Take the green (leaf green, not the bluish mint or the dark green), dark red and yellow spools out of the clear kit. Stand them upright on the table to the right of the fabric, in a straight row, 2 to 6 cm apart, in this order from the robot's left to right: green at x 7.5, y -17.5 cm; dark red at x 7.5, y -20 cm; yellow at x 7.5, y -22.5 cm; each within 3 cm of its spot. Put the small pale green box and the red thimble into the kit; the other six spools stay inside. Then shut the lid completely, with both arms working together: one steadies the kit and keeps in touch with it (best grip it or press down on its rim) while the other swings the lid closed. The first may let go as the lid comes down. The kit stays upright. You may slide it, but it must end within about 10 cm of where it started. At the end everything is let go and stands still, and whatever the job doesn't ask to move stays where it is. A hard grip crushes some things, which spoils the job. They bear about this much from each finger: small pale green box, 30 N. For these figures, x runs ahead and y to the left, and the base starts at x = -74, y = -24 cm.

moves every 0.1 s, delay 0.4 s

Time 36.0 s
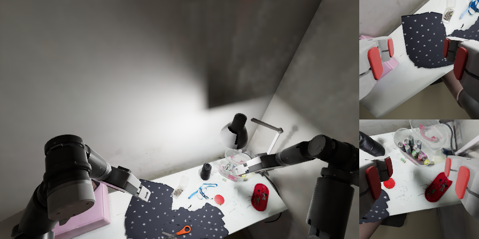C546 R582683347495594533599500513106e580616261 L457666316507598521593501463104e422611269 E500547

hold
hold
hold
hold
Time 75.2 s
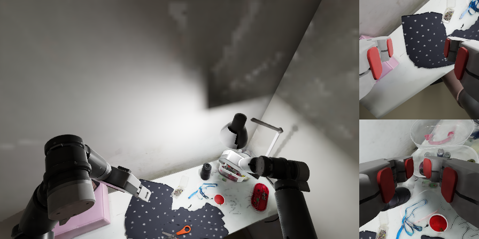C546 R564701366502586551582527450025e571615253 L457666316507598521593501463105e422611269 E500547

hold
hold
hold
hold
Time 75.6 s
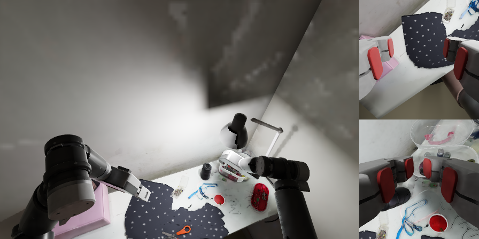C546 R564701366502586551582527450025e571615253 L457666316507598521593501463104e422611269 E500547

hold
hold
hold
hold
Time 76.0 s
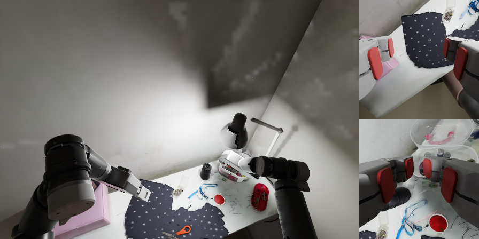C546 R564701366502586551582527450025e571615253 L457666316507598521593501463105e422611269 E500547

hold
R500495497
R500490494
R501489493
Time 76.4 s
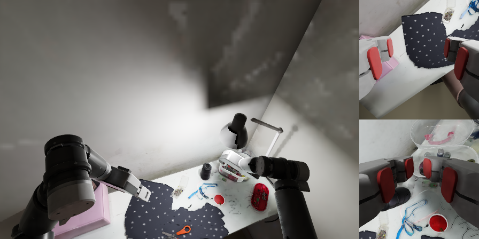C546 R564701366502586551582527450025e571615253 L457666316507598521593501463105e422611269 E500547

R503489493
R503488494
R503488495500501499500
R506492493500502498500
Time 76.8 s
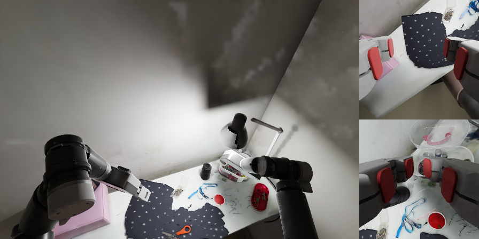C546 R565698364503586550582527450025e571616252 L457666316507598521593501463104e422611269 E500547

R507497490499502498500e503502495
R508498489499502498500e504503495
R509497490500502498500
R508498490500503498500
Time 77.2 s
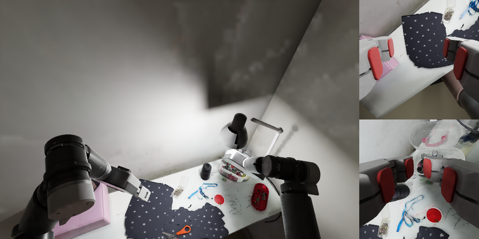C546 R567694362504586550582526449025e570616250 L457666316507598521593501463105e422611269 E500547

R508499490499503497500
R508499489499502497500
R507499489499502498500e504502494
R508499489499503498500e505503495
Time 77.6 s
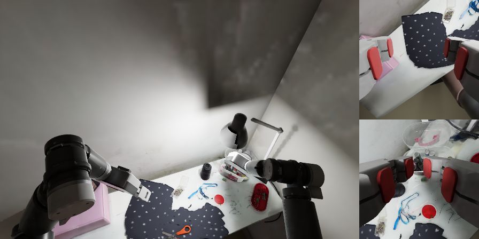C546 R570693357508587549581523446025e570617247 L457666316507598521593501463105e422611269 E500547

R509499491500503497500
R509499490500502497500
R508499489499502498500
R508499490499502498500
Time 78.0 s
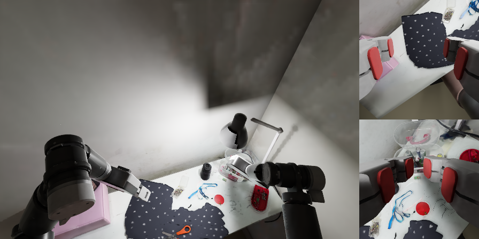C546 R573692352513587548579520442025e570617244 L457666316507598521593501463104e422611269 E500547

R508499490500502498500
R508499490500503498500
R508500489499503497500e504502497
R508500489499502498500e506502498
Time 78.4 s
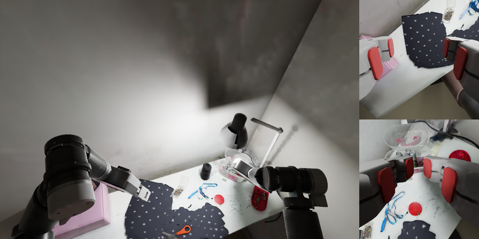C546 R578692348519587546578515440025e570618242 L457666316507598521593501463105e422611269 E500547

R509499491499502498500
R508499490499503497500
R504499494
R504499494500501499500e505502497
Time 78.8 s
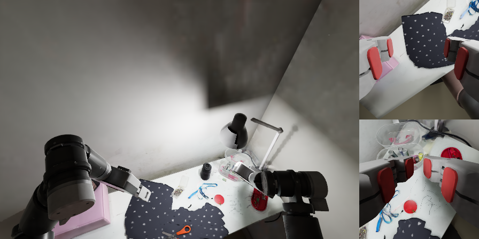C546 R580692343523586545576513436025e570618239 L457666316507598521593501463105e422611269 E500547

R508499491500502498500e506503496
R509499490499502497500
R508499489499502498500
R508499490500503498500
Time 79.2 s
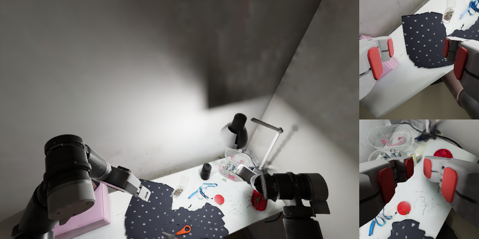C546 R584692340527586543574510434025e570618238 L457666316507598521593501463104e422611269 E500547

R509500489499503498500
R508500489499502498500
R504499494
R504499494500502498500e505502500
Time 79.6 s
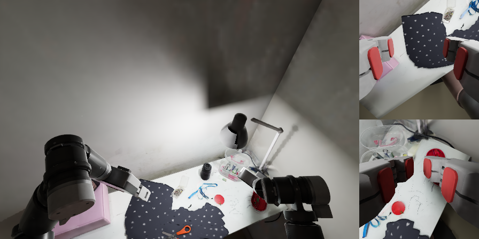C546 R588691335532585541572506431025e571618236 L457666316507598521593501463105e422611269 E500547

R508499491499503498500e506502500
R509499491499502498500
R508499490500502497500
R508499489499502497500
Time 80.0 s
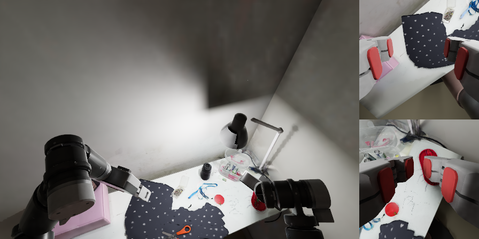C546 R591691331536585540570504429025e571618234 L457666316507598521593501463105e422611269 E500547

R508500489499502498500
R508500490500503498500
R505500494
R504499494499501499500
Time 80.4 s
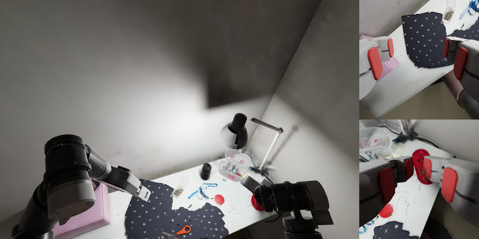C546 R595691327540584537567500426025e572619233 L457666316507598521593501463104e422611269 E500547

R508499491499502498500
R509499490500502497500
R508499489499502497500e505502498
R508500489499503498500e505502500
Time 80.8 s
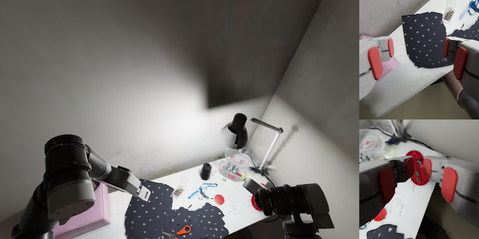C546 R598691323544583535565498424025e572619231 L457666316507598521593501463105e422611269 E500547

R508499491500503498500
R508499490499502498500
R505499494
R505500493500502498500
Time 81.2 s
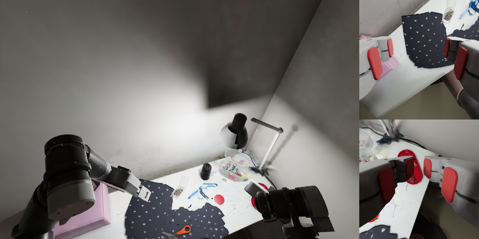C546 R601690319548582533562495422025e573619230 L457666316507598521593501463105e422611269 E500547

R507500490500503497500
R507500489499502498500
R508500489499502498500
R508500490499502498500
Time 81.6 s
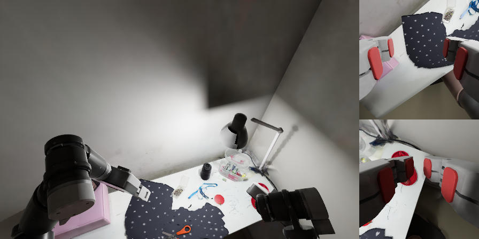C546 R604690315551580531559493420025e573619228 L457666316507598521593501463105e422611269 E500547

R508500489499502498500
R508500489500503497500
R504500494e505502501
R504500494499501499500e506502502
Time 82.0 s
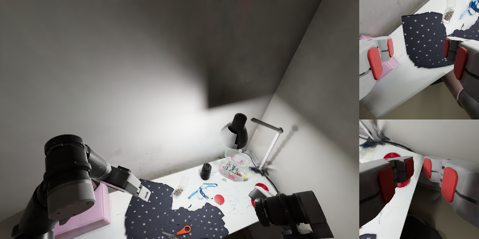C546 R608690311555579528556490418025e573619227 L457666316507598521593501463105e422611269 E500547

R509499492499502498500
R509499490499503498500
R508499489499502498500
R508499490500502497500
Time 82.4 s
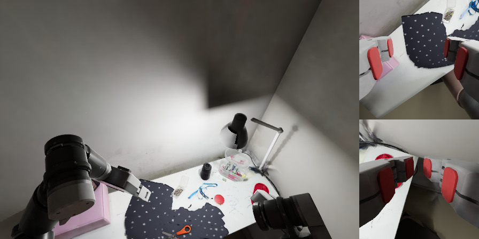C546 R611690307559577525553488416025e574619226 L457666316507598521593501463105e422611269 E500547

R508500490500502497500
R507500491499502498500
R505499495
R504500496
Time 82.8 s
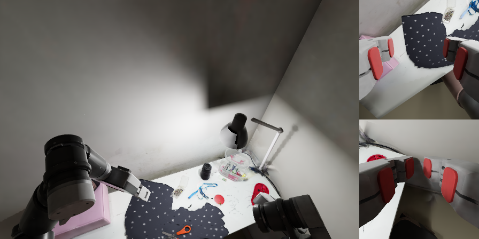C546 R615690302562575522549485414025e575619225 L457666316507598521593501463105e422611269 E500547

R505500494500501499500
R505499494499502499500
R504499495499502499500e505502503
R504500495e506502501
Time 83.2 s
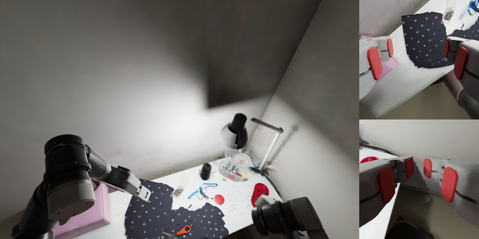C546 R617690299564574521547483413025e575619224 L457666316507598521593501463105e422611269 E500547

R504499497
R503500496500501499500
R503500496
R503500497
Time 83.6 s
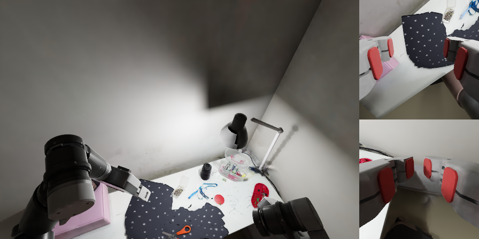C546 R620689297566573518544482412025e576619224 L457666316507598521593501463104e422611269 E500547

R502500497500501499500
R502499498
R502500498
R502500498
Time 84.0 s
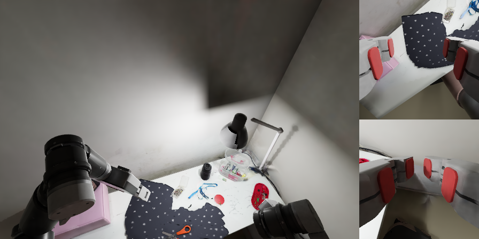C546 R621690295567572518543481412025e577619223 L457666316507598521593501463105e422611269 E500547

R501500498
R501500498499501499500e504501504
R501499499e504502505
R502499500
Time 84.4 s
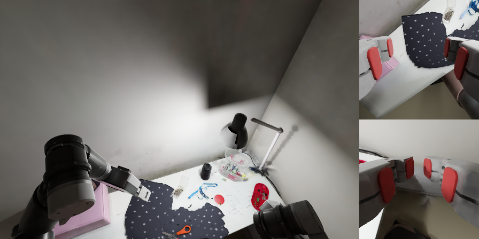C546 R622690294568571517542481411025e577620222 L457666316507598521593501463105e422611269 E500547

R502500498
R501500498
R501499499
R502499499500501499500
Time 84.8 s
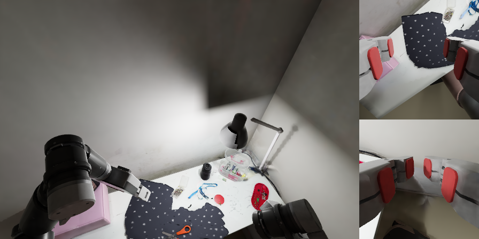C546 R623689293569571516541480411025e578620223 L457666316507598521593501463104e422611269 E500547

R501500498
R501500498
hold
hold
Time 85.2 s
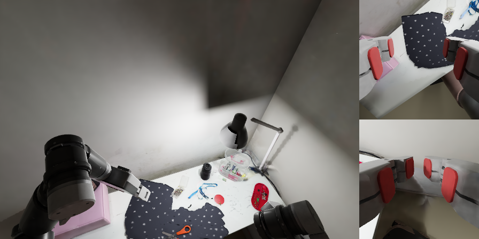C546 R624689293569571516541480411025e579620223 L457666316507598521593501463105e422611269 E500547

hold
hold
hold
hold
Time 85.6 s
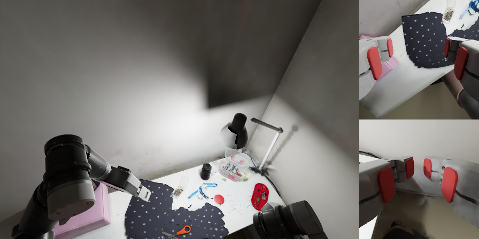C546 R624689292569570515541479411025e579620223 L457666316507598521593501463105e422611269 E500547

hold
hold
hold
B502503505
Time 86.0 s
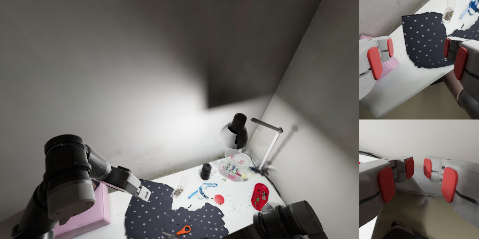C546 R624689292569570515541479411025e579620223 L457666316507598521593501463105e422611269 E500547

B502505511
B503507516
B504508517
B504508520
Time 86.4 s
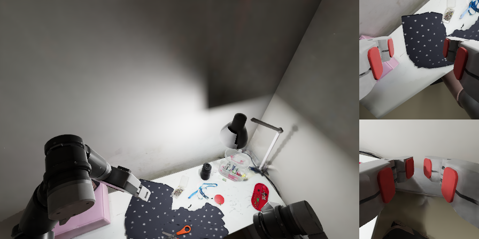C546 R624689292569570515541479411025e579620223 L457666316507598521593501463105e421611269 E500547

B504508520
B503508521
B503508521
B503508521
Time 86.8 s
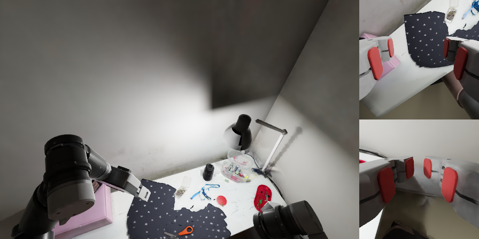C546 R622692291569570515540479411025e577622222 L455668315507598521593501463105e420613268 E500547

B504508521
B504508521
B504508521
B504507521
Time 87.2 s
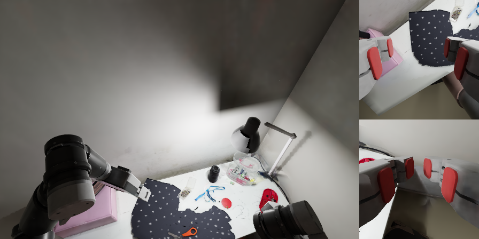C546 R624691293569570515540479411025e579621223 L457667317507598521593501463105e422612271 E500547

B504507521
B504508521
B503508521
B503508521
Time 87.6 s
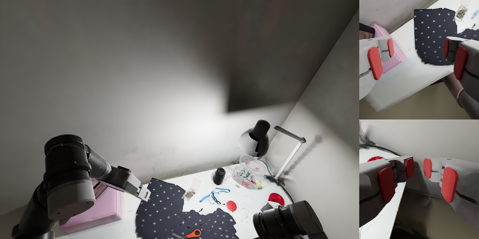C547 R622691287569570515540479411025e577621218 L456667312507598521593501463104e420612265 E500547

B503508521
B504508521
B504508520
B504508520
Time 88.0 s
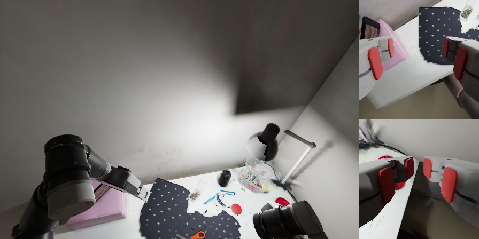C546 R628690294569570516542479412025e584620224 L461666315507598521594501465105e426611268 E500547

B504507521
B504508521
B504508521
B504508521
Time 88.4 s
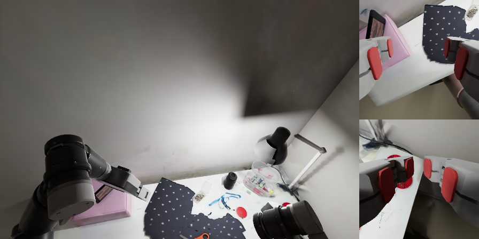C546 R626690291569570515540479411025e581620222 L459666315507598521593501463105e423611269 E500547

B504508521
B503508521
B503508521
B504507521
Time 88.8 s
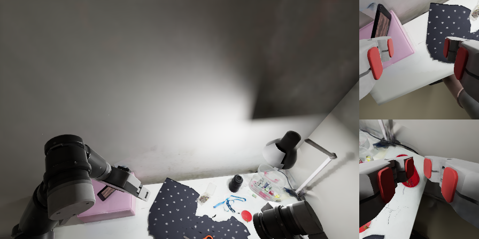C545 R629691296569570516541479411025e584622226 L462667319507598521593501464105e427613272 E500547

B504507521
B504507521
B504508521
B504508521
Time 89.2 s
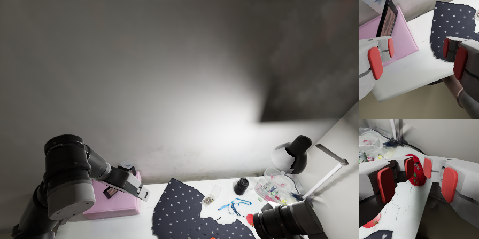C546 R625697293569570516541479411025e580627223 L458673315507598521593501464105e423618268 E500547

B504508521
B504508521
B504508521
B504508521
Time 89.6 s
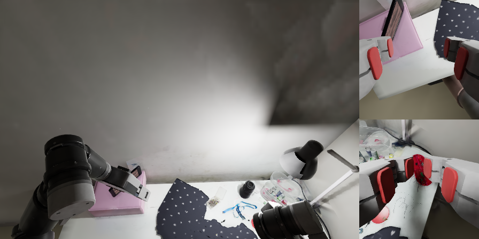C546 R621691291569570516541479411025e576622222 L454667314507598521593501464106e419613268 E500547

B504507521
B503507521
B503505515
B502504509
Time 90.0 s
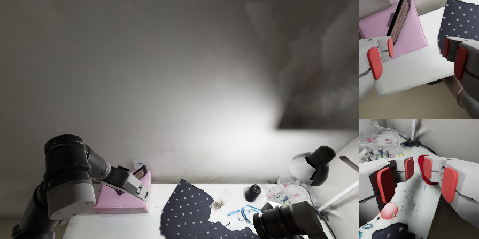C546 R622691291569570515541479411025e577622221 L455668314507598521593501463105e420613268 E500547

hold
hold
hold
hold
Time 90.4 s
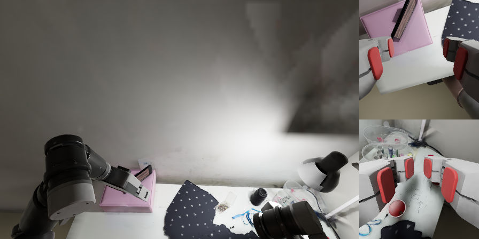C545 R627690297569570516541479411025e582621227 L460666319507598521593501464105e425612273 E500547

hold
hold
hold
hold
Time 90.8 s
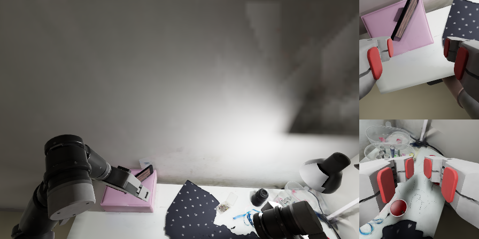C545 R627690296569570516541479411025e582621227 L460666319507598521593501464106e425612273 E500547

hold
hold
hold
hold
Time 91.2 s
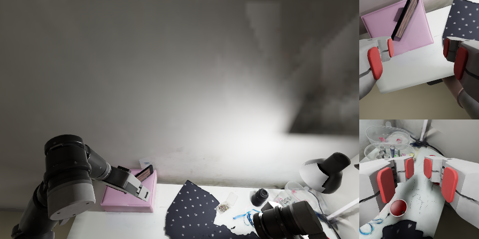C545 R627690296569570516541479411025e582621227 L460666319507598521593501464104e425612273 E500547

hold
hold
hold
hold
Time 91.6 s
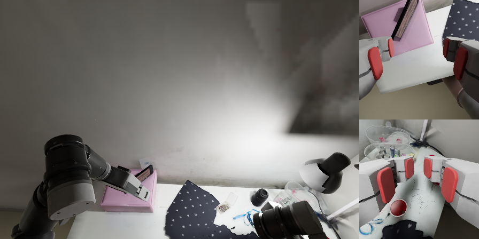C545 R627690296569570516541479411025e582621227 L460666319507598521593501464105e425612273 E500547

hold
hold
hold
hold
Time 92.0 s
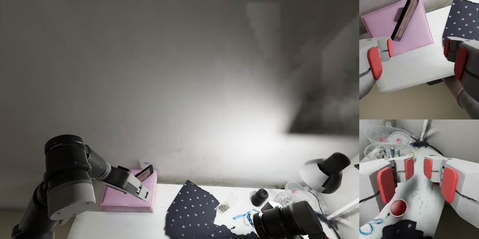C545 R627690296569570516541479411025e582621227 L460666319507598521593501464105e425612273 E500547

hold
hold
hold
hold
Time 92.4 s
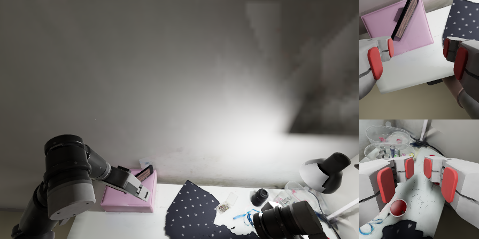C545 R627690296569570516541479411025e582621227 L460666319507598521593501464104e425612273 E500547

hold
hold
hold
hold
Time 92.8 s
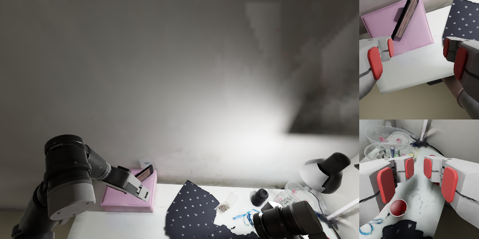C545 R627690296569570516541479411025e582621227 L460666319507598521593501464105e425612273 E500547

hold
hold
hold
hold
